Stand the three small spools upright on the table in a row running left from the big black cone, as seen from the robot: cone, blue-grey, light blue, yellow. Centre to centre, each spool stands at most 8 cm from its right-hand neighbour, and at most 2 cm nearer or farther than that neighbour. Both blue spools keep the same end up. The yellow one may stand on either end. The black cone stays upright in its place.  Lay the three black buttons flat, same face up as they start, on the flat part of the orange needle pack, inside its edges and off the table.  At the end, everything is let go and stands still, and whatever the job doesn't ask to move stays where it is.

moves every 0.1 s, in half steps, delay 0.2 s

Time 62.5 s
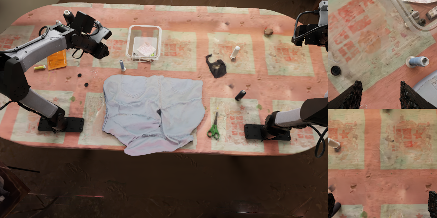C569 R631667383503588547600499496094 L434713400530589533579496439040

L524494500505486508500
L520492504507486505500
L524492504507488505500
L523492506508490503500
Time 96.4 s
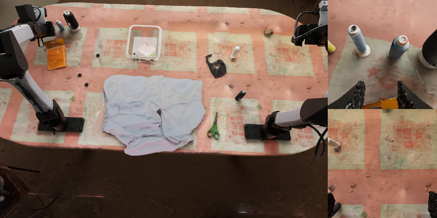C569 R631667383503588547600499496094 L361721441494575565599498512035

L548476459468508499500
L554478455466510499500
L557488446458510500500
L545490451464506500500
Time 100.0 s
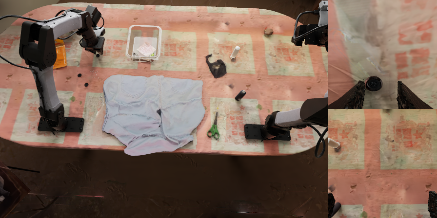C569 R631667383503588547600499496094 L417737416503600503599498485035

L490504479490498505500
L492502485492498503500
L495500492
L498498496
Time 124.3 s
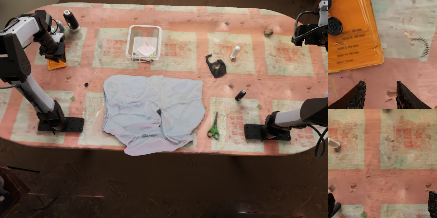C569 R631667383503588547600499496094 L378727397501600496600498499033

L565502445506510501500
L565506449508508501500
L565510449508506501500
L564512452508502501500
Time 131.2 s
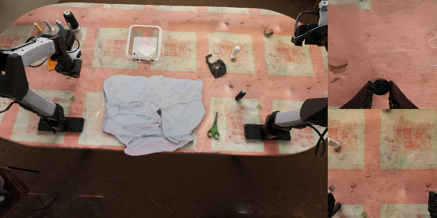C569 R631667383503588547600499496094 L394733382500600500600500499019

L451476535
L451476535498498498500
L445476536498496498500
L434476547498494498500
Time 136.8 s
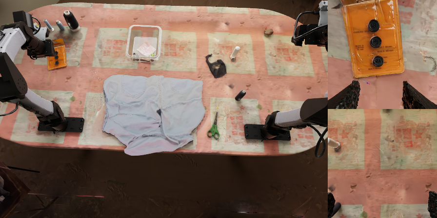C569 R631667383503588547600499496094 L367716401496594534600501510045

L518428540556512501500
L518420540554510501500
L518420536544510502500
L519426532536508500500
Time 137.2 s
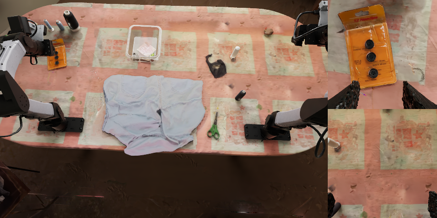C569 R631667383503588547600499496094 L369708403497583555600500507045

L517446526526506499500
L514460525520506498500
L512466523518506498500
L512466523518506498500
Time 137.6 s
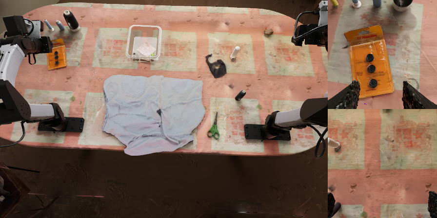C569 R631667383503588547600499496094 L370703404496579562600500506045

L512466523518506498500
L512466523518506498500
L510470521516504498500
L506476516512502499500
L503486510506502499500
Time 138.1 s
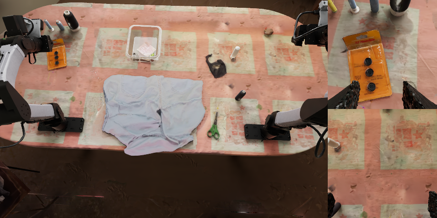C569 R631667383503588547600499496094 L371701406498576565600500504045

L501492506
L500494502
L498496502
hold
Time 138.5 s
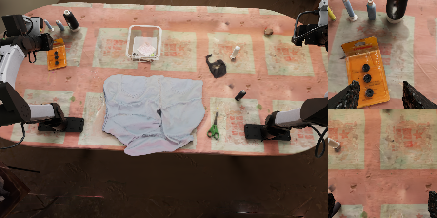C569 R631667383503588547600499496094 L371699407499574567600499503045

hold
hold
hold
hold
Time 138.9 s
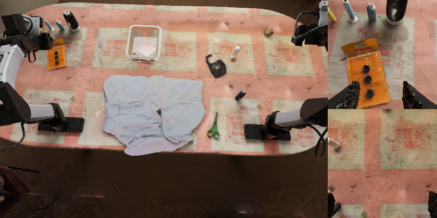C569 R631667383503588547600499496094 L371699407499573568600499503045

hold
hold
hold
hold
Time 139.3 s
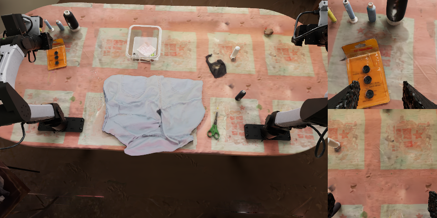C569 R631667383503588547600499496094 L371699407499573568600499503045

hold
hold
hold
hold
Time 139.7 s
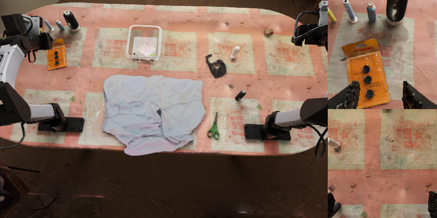C569 R631667383503588547600499496094 L371699407499573568600499503045

hold
hold
hold
hold
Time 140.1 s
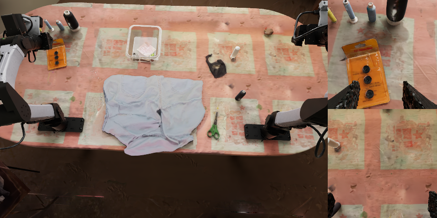C569 R631667383503588547600499496094 L371699407499573568600499503045

done
